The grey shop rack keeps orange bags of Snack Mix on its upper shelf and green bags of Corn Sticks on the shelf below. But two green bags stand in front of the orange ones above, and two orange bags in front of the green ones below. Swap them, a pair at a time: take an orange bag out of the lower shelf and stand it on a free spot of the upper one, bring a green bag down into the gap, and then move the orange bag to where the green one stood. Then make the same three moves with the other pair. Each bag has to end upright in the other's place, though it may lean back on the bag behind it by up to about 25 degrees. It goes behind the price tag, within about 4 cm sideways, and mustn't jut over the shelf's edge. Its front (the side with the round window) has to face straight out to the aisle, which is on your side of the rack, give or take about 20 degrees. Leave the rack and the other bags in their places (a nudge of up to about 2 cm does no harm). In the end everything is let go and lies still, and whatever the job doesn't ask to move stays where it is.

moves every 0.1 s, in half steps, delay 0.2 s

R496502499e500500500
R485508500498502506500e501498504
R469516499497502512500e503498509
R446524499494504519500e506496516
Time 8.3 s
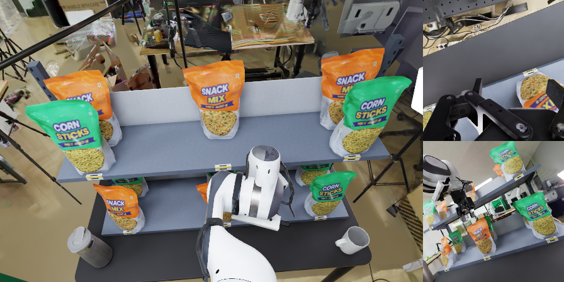C550 R524712337498600491405501530088e495622229

R424532496491506524500e506494521
R404538494486508531500e509492528
R384542489483512537500e509492534
R370542487481514542500e509490540
R356540485478518546500e510490545
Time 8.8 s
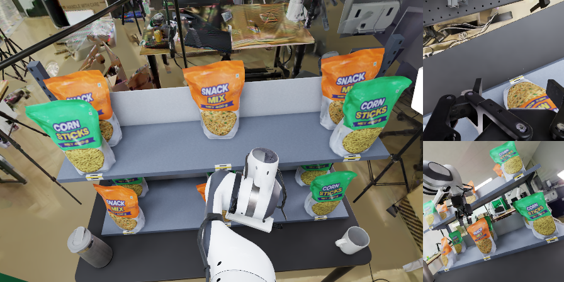C550 R514717336486598487406490533088e496621232

R347536482473520548500e510490549
R337530481470522552500e511492555
R331524479467524555500e510492559
R327516480465526556500e507492562
R328506482462528558500e505494566
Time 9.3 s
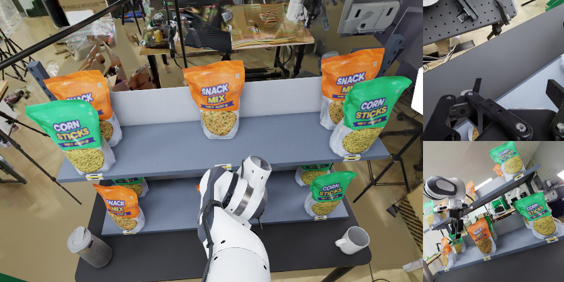C550 R487725333455587478416468545088e498619240

R329498487460530557500e503496568
R334490490458532556500e502498570
R342482497456534556500e500500571
R351478504454536555500e497502572
R362474513452538555500e493504573
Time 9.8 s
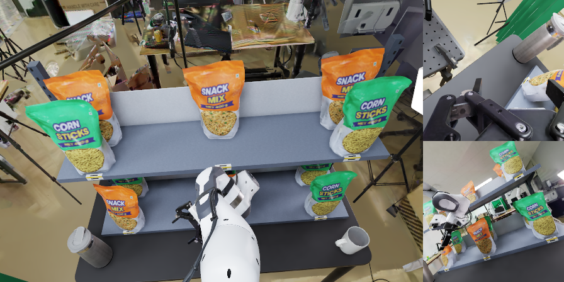C550 R458727331426562473438455564088e499619250

R375474521451540552500e491506572
R387476529452540550500e489510572
R402478536453542547500e488512569
R415484541453542545500e486512567
R429490548455542541500e483514564
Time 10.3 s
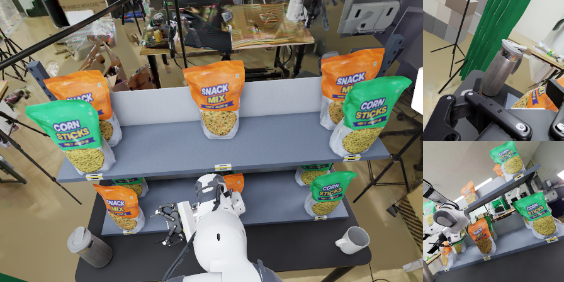C550 R431723333405526481472459587088e498619262

R443496552455542539500e482516561
R457502554458542536500e480518559
R468510553461540532500e480518554
R478516552464540529500e479518550
R491520552467538526500e480518546
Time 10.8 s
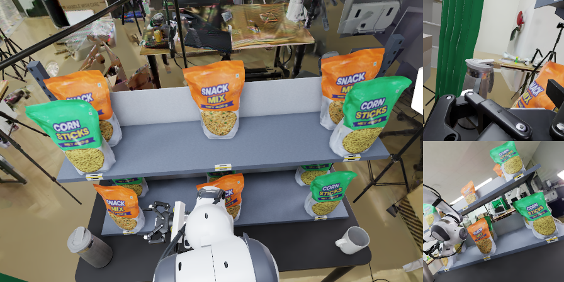C550 R417722342400498508508483598088e494622275

R500522548468536522500e482518540
R506524543471534521500e483516537
R508522538476530518500e485514531
R508520529479526515500e486514527
R508518523483522514500e487512521
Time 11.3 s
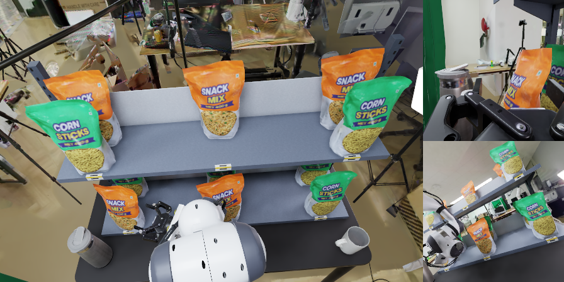C550 R415728351406489532531503595088e491625283

R507512519486516511500e489508516
R505506512491512510500e493506510
R503500509494508507500e494502505
R503494505494506507500
R501492502496504505500
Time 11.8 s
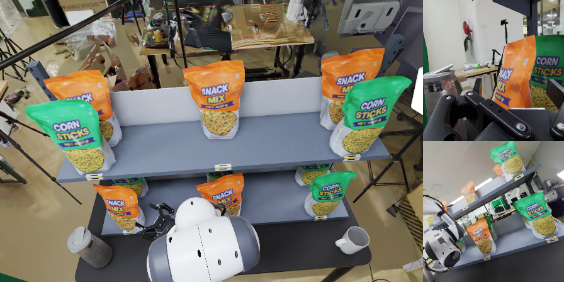C550 R416732354410488542541511590088e489627287

R501490502496502505500
R501490502496502505500
R502492501
R502494501
R502496499
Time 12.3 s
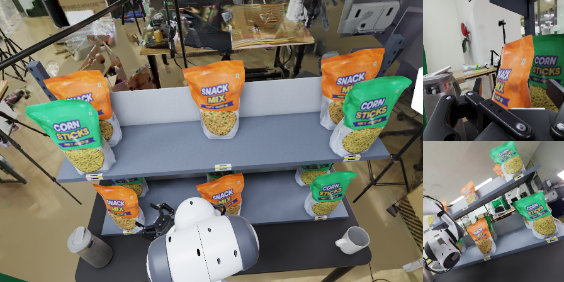C550 R416732355411487544542513590088e488627287

R502496501
R502496501
hold
hold
hold
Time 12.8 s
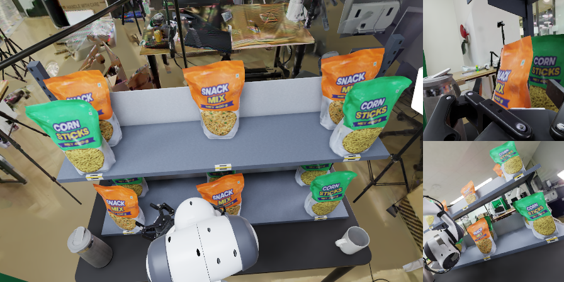C550 R416731355411487544543514589088e488627287

R488494526500496500500
R478492552500492500500
R453494565500492500500
R430504569501492498500
R417520561500492494500
R406528556498496493500
R408532550497498495500
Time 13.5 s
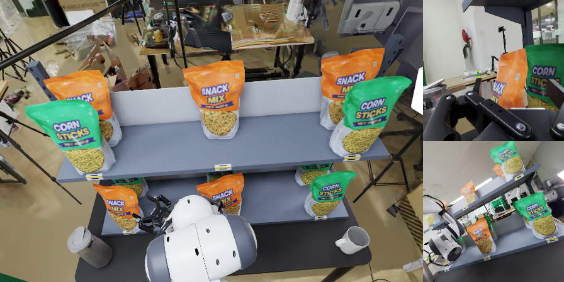C550 R412726362411484542540514590088e487628288

R417532546497498495500
R429532542497498495500
R447532537495500494500
R464530529495500494500
R477528520497500495500
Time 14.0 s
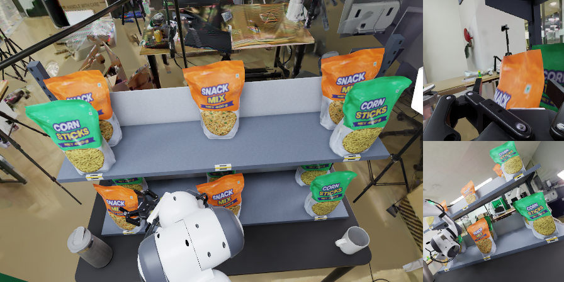C550 R398727368410484541539514591088e482631291

R487528517497500495460
R490528514497500495460
R490526514497500495460
R490526514497500495460
R490522512497500495460
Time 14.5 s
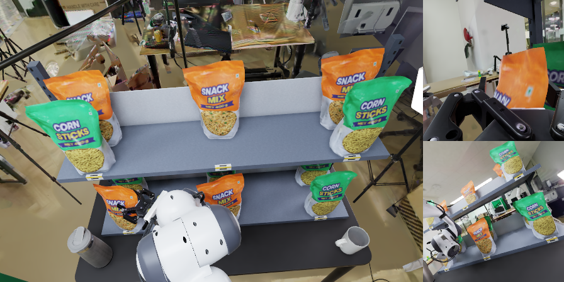C550 R396727370410484541539514591073e481632293

R493516508499500498460
R498508506501500498460
R502502501500500500460
R501500496500500500467
R500500494501500498470
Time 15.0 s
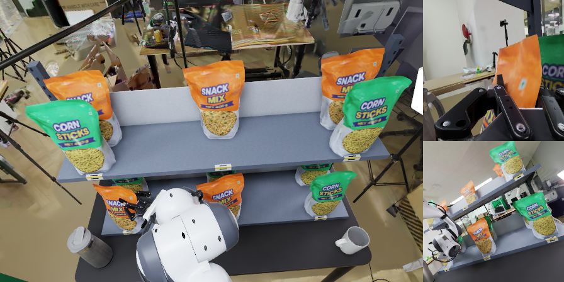C550 R394730372410486541539514591032e480633295

R502500494501500498472
R502500494501500498472
R502500494501500498472
R502500494
R502500494
R502500494
R502500494
R502474494
R502450492
R502450492
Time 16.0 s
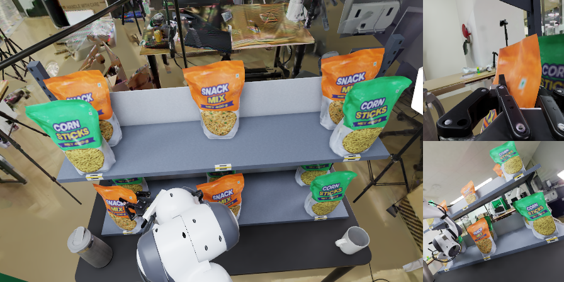C550 R394730372410487541539514591028e480633294

R506452495
R506454502500500506490
R505458506502500509490
R504460507501500511490
R502464507501500511490
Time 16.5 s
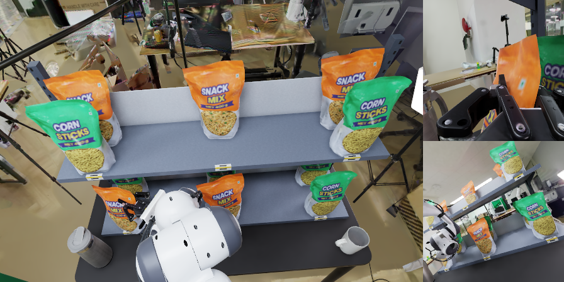C550 R394729370409491541540513591028e481631291

R504470507502500509490
R505480506500500506490
R505490504
hold
hold
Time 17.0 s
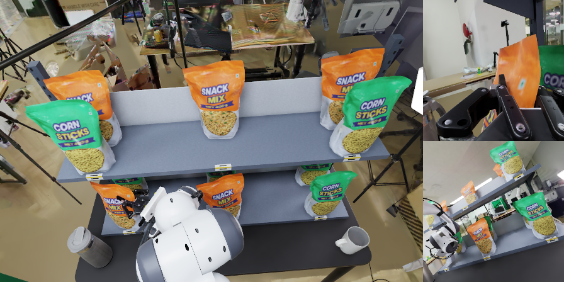C550 R394724371410487541539514591028e482630289

R499504498
R498504499
R498502499
R498502501
R513502483
R532500464
R552498444
R565494429
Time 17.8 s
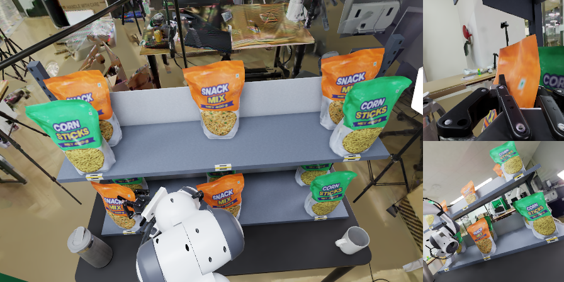C550 R395724371410487541539515591028e483629289

R558490438
R560486432505498497490
R563484427507498498490
R554486437507498498490
R561478437507498498490
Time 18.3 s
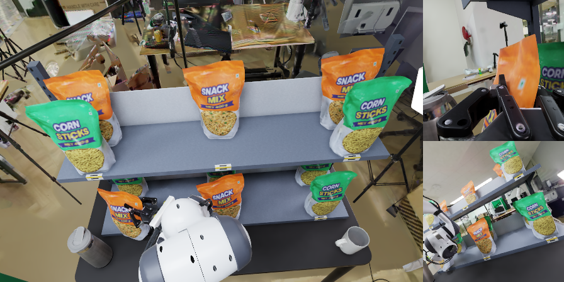C550 R404725361410486542540517590028e486626284

R565472436505496497490
R556470446505496497490
R565448450505498497490
R572426455
R581392468
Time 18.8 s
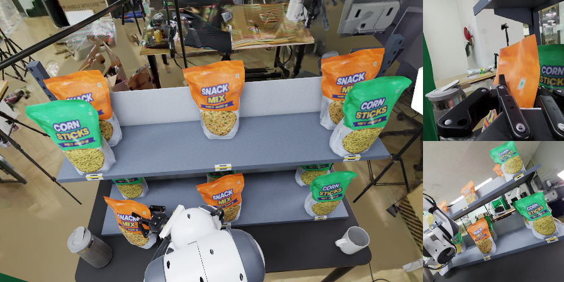C550 R415722352411486543540516590028e491623275

R586368478
R589356487
R589350489
R588352491502500494490
R588354491502500494490
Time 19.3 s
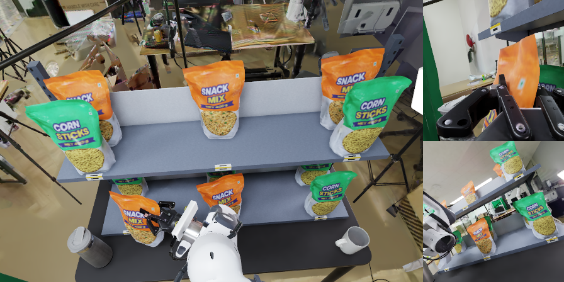C550 R427704349410484541539516591028e498619252

R590360493500502494490
R590362498500502494490
R591364502500504494490
R591362508500504492490
R592360513500506492490
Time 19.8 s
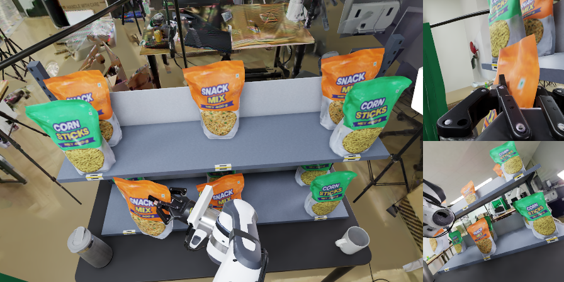C550 R442678348410482539537516592028e503625221

R591360517498506491490
R592360519498506493490
R594360522498506493490
R593360523498506493490
R593360523498506493490
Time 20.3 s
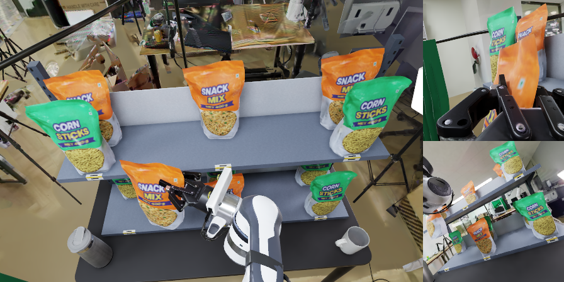C550 R456652347410482539536516592028e502632207

R593360523498504493490
R593360523497504495490
R596362528497504495490
R596366535497504495490
R591398560496504493490
